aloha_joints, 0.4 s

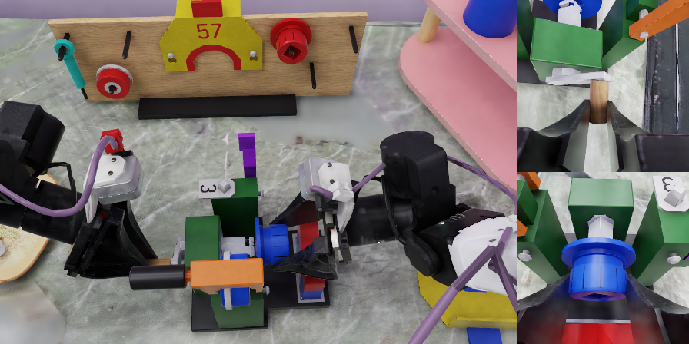R joints 24 93 38 22 -65 -33, 251 -30 108, -5 97 -24, 100 6 3, 54. L joints -11 85 57 -56 61 62, 216 131 138, -11 -87 -48, -94 -6 32, 19. Camera 5 -10 706, 51 1 -86, 1 -100 -1
[-0.186, 1.490, 0.989, -0.983, 1.063, 1.085, 0.22, 0.425, 1.626, 0.660, 0.376, -1.131, -0.569, 0.62]

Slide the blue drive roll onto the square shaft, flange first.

[-0.181, 1.493, 0.981, -0.981, 1.076, 1.091, 0.07, 0.432, 1.631, 0.662, 0.374, -1.109, -0.558, 0.48]
